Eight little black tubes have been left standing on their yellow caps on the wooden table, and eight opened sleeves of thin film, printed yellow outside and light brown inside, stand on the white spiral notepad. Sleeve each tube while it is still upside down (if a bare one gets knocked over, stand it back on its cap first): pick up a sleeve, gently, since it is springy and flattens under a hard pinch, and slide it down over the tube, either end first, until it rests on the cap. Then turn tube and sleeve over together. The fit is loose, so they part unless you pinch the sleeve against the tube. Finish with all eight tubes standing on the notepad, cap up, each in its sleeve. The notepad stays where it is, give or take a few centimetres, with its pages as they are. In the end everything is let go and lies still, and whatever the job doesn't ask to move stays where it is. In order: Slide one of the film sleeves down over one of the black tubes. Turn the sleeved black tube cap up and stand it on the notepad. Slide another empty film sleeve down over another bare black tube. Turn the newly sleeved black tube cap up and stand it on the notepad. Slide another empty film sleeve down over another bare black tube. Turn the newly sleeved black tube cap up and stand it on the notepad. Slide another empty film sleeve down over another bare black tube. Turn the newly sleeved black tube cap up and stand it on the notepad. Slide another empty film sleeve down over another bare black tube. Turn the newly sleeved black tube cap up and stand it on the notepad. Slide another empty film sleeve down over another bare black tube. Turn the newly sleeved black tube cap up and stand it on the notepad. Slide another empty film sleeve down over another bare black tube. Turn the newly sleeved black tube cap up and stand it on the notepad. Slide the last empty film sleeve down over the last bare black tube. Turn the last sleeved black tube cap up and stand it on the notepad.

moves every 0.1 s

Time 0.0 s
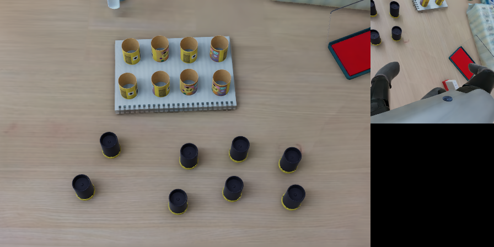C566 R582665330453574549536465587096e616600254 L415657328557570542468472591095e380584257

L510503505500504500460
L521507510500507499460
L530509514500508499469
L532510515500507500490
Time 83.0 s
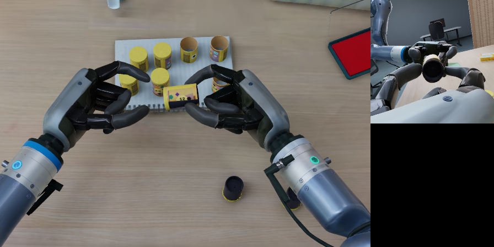C566 R502666337401490502500526597030e588620292 L486666337593464512499529596049e408618291

R498496502495506515500 L505499501
R498498500496504510500 L504499500
R500499500500501503500
R501498501
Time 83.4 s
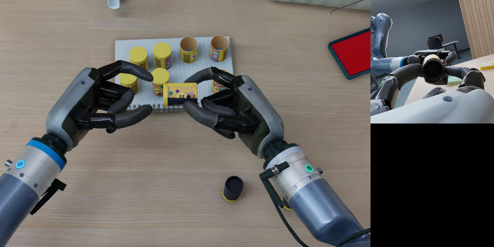C566 R501666337403477508501530595030e587624289 L488665337593464512499529596049e409618292

hold
hold
hold
L507500500
L514500500500498500500
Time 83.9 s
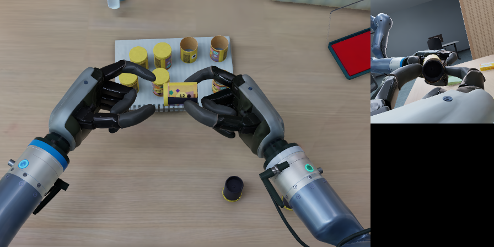C566 R501665337403477508501530595030e587624289 L489665337593465512498528596049e410619292

L518500500
L517499501
L511499501
L506500500
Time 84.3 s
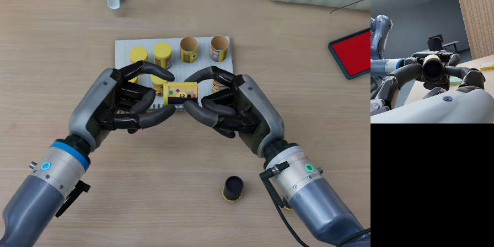C566 R501665337403477508501530595030e587624289 L495665337592464513498529596049e413621292

L502501500500500500474
L501500500500500501474
L500500501500500501487
hold
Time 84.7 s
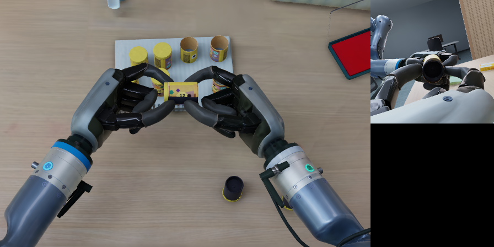C566 R501665337403477508501530596030e587624289 L496665337593465513497529596030e413622292

R500500500499500500526
R500500500499500500526
R500500500500500500514
R501501501500500499505
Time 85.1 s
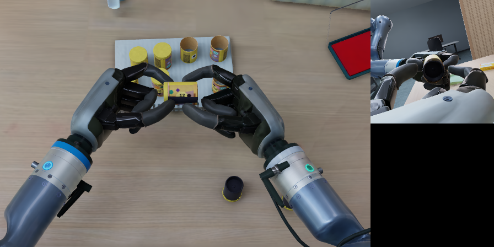C566 R501665337403477508501530595043e587624289 L496665337593465513497529596030e413621292

R504501501 L493500500
R506500500 L485500499
R505507510500500494500 L488507512502500506500
R502513520501501488500 L494513526504500513500
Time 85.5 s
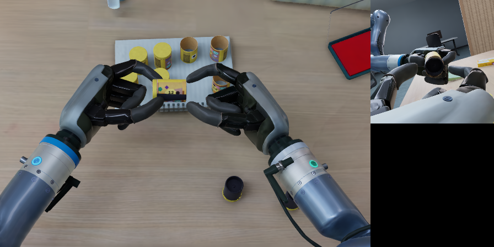C566 R503667339402481508502530595044e588622290 L492667339594468513496528596030e411620293

R501510520501501490500 L499511524503500511500
R500512522501500491500 L499511522503500510500
R500517528501500488500 L499514524503501513500
R501515526501501489500 L498511524503501512500
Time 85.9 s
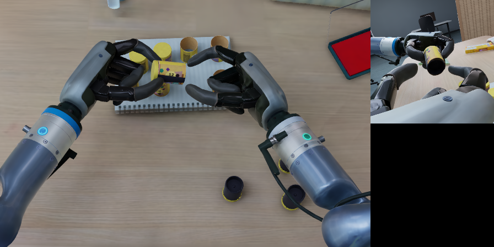C566 R503673350400499509508527596044e585619295 L491672351598486511492521597030e414616298

R500515526501501489500 L498511524503501512500
R500518529501500486500 L499514525504501514500
R500513523501500490500 L499509520503500510500
R500513523502500489500 L499509519503501511500
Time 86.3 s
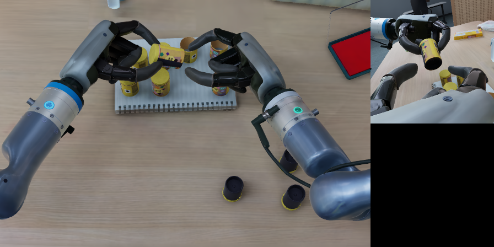C566 R503678359401513509512524596044e581617299 L490676359599500510490516598030e417614302

R500518527502500485500 L499512523504502515500
R499510520501500491500 L498507518503501511500
R499510518501499491500 L500507514503502511500
R499516523502499486500 L499510516503503515500e506493507
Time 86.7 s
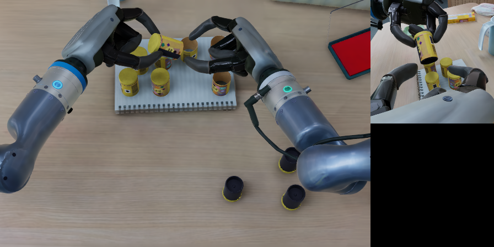C566 R504684367405529509515520597044e576615303 L490680366598518508491509599030e421611305

R500514526503499484500 L499508518504503517500e506489509
R499513521502498484500 L499507516503503517500
R499512517502498484500 L500506512503504517500
R499512514502498484500 L499505511503504517500
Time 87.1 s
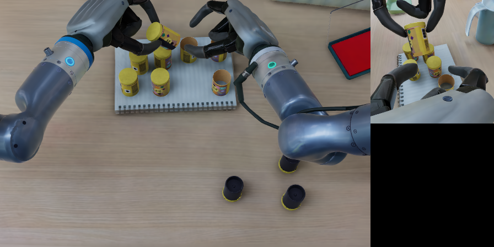C566 R504690377416553509517511598044e568612307 L490683373589545504495500600030e425605310

R499512510502497484500 L500506508502504518500
R499510508502497484500 L500505507501503518500
R499509506501497484500 L500503506500503517500
R498508504501496484500 L500503505500503517500
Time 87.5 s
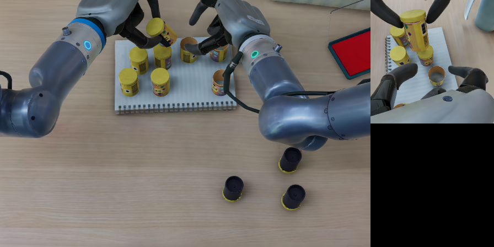C566 R504694380429570507515505599044e562610310 L490684376577564502500498600030e430598314

R498507503501496484500 L500503505500504518500
R499507502501496484500 L500504504500504518500
R499506502500496485500 L499503505500503518500
R499506501500496484500 L499503504499502518500
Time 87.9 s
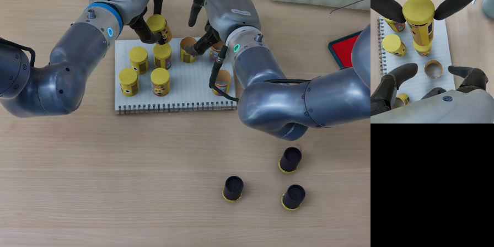C566 R504697381450586504508500600044e554606312 L489685379554584498507498600030e441590317

R499506501500495484500 L500503504499502518500
R498506500499495485500 L499503505499502518500
R499506501499496484500 L500503502499501510500
R498506500499496484500
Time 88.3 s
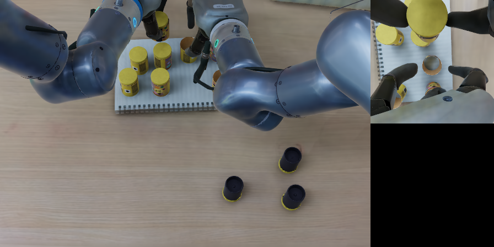C566 R504699382472596501501500600044e546603313 L490685381538592497509500600030e451585317

R498503499499498492500 L498502499
L498501499
L498501499
hold
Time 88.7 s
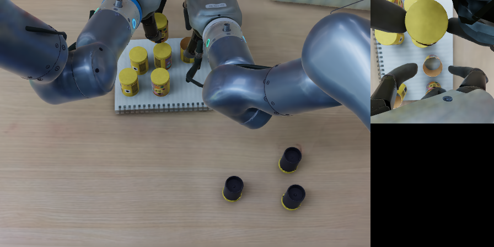C566 R503700382476597500500500600044e543603312 L490686380538593496509500600030e451585317

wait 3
R500506501
R499511501
R499514499
R499513499
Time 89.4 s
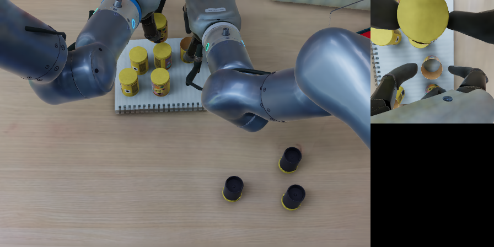C566 R503704382476597500501501600044e542607311 L489686380538593496509500600030e451585317

R500509500
R500506500
R500503500500500499482
R500502499500500499482
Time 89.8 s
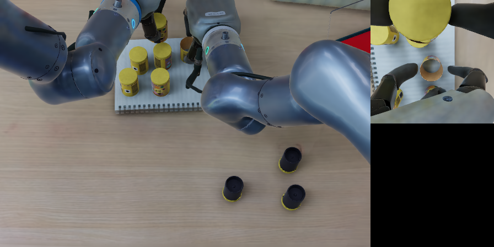C566 R504706382476597500501501600043e542609309 L489686380538593496509500600030e451585317

R499501499500500500492
hold
R500496500
R500492500
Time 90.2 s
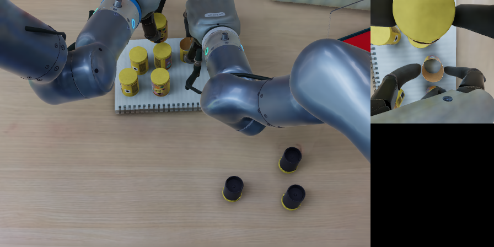C566 R504705382476597499501501600032e542608310 L489686380538593496509500600030e451585317

R499477501
R499466501
R500473503
R503479492501499500500
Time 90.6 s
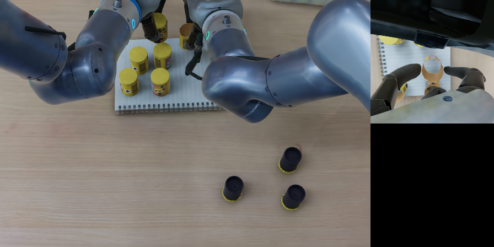C566 R504696382476597500501500600032e544599314 L489686380538593496509500600030e451585317

R505479478500497500500
R505477480500496500500
R508487477501497500500
R509496469501497500500
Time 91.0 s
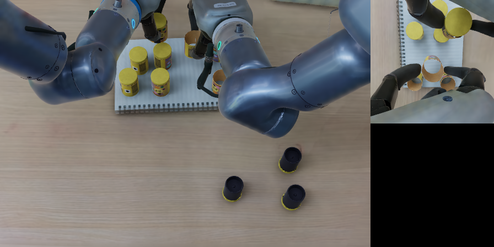C566 R506689372476597499496500600032e549591316 L489686380538593496509500600030e451585317

R510502465499497500500
R510500468500497500500e515503500
R511500467501497500500e515506500
R508501471500497500500
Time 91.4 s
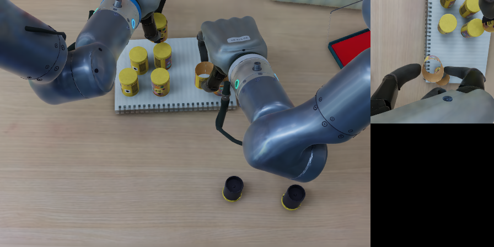C566 R510689358476597498492500600032e554592316 L489686380538593496509500600030e451585317

R508501470500497500500
R509500467500497500500
R508502473
R507501474500497500500
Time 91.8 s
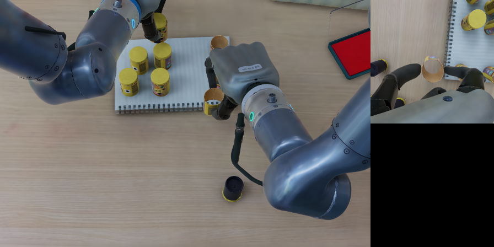C566 R513690348476597497489500599032e556594316 L489686380538593496509500600030e451585317

R508500469500496500500
R506502476499497500500
R505501478500497500500
R507500473501496500500
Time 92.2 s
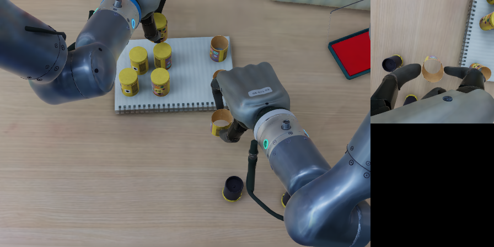C566 R515690339477597497484500599032e558597315 L489686380538593496509500600030e451585317

R508502469499495500500e510515495 L506502501
R507501473499496500500e510513495 L512504501
R506500478500496501500 L515505499
R504501480500496501500 L515505498
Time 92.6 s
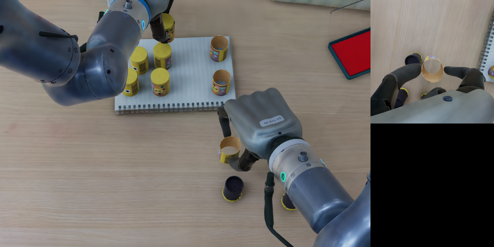C566 R519690327477597495477500597032e561603313 L493687381537593497509500600030e454587317

R504501484500496500500 L513504499
R503501486500495500500 L512504499
R503502488500495500500 L510503499
R502503490500496500500 L509503499
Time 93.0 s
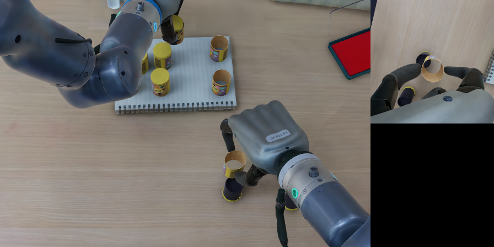C566 R520691322477597493471500596032e562605312 L497688381537593497509500600030e457589316

R501503492500496500500 L509502499
R501503493500496500500 L508502498
R502504495500495500500 L508502499
R501505495500495500500 L507503499
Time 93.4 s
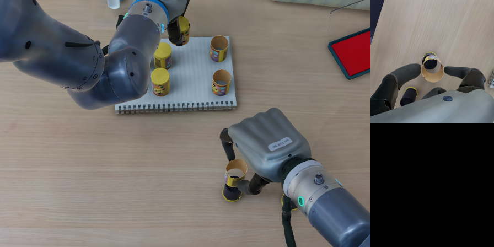C566 R521692319478597492465500594032e562606312 L499689381537593497509500600030e459590316

R501505497500496500500 L507502499
R500505497500496501500 L507502498
R500506498500495500500 L508502499
R500507498500495500500 L508503499
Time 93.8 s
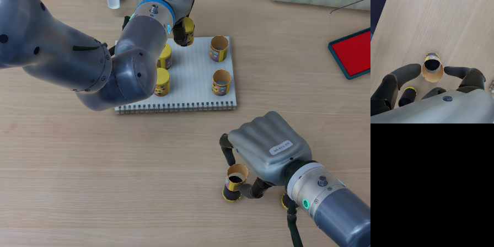C566 R521694318478597490460500591032e562606312 L501690381537593497509500600030e460591315

R500504499 L506502499
L503501498
L502500499
L502500499
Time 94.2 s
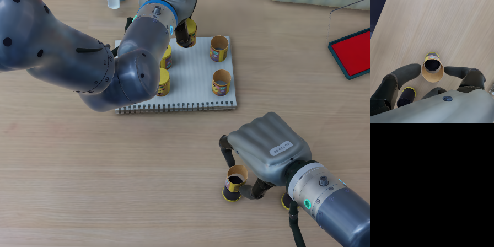C566 R521695318478597490458500591032e562606312 L502690381537593497509500600030e461592315

L502500499
L502500499
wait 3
R500503499501500500500 L500506500
R500506499502500501500 L500513500
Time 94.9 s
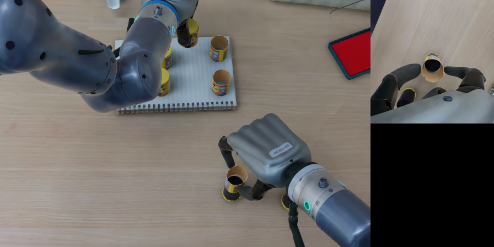C566 R521696318478597491458499591032e562607311 L502691381538592497509500600030e461594314

R500505499 L499524499
R500504500 L499530499
R500503501 L499527498
R500504501 L499521498
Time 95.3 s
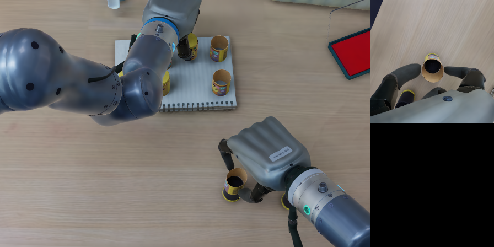C566 R521698318477597492458498591032e563610310 L502701381538592497509500600030e462603311

R500506500 L499513500
R500508500 L499508499
R501512500 L499504500
R501516500 L498502500
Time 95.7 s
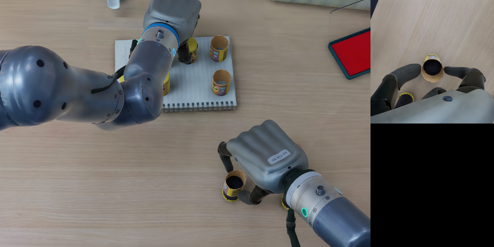C566 R521700318477597492458498591032e562611309 L502704381538592497509500600030e463607309

R500517500 L498501500499500501523
R500517500e507512492 L499501499499500501523
R501513500e509509493 L500500500500500500512
R500509500
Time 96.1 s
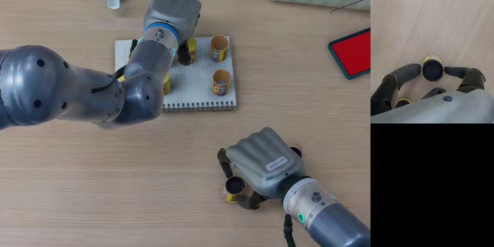C566 R521707318477597492458498591032e564616306 L502704381538593496509500600042e463606310

R499505500500500500494 L499496500
R500502500500500500494 L499493500
L500482502
L500475501
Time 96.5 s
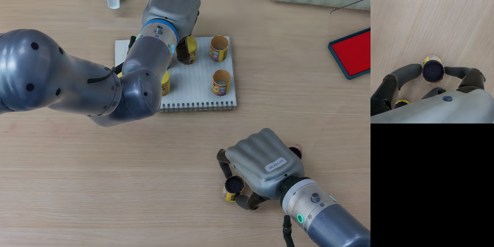C566 R521708318477597492458498591031e565616306 L502700380537593496509501600042e461601312

R500496500e507498500 L494468499500499495510
R500492500e509496501 L488466496498498490510
R500491501 L486472497499498491507e465477511
R500484501498505507500 L486473488499498489500e460481508
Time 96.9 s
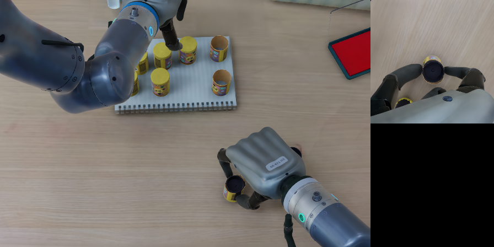C566 R521706318477597491458498591030e567615306 L498689379546588495507502600048e453591317

R499476502496509514500 L484471476497497486500
R499474505495510515500 L482474474498497486500
R498475505495509514500 L485479474499497487500
R499482504497506509500 L490489479499499491500
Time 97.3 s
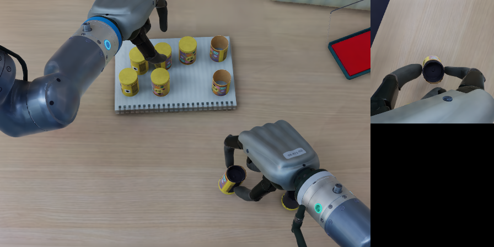C566 R520697318457590489470498595030e573612306 L492680368563577494503505600048e436585317

R498482505497506510500 L491488480499498490500
R494477507495508514500 L489487474498497487500
R497483506497506509500 L491491481499498491500
R496484507496506509500 L491491483499499491500
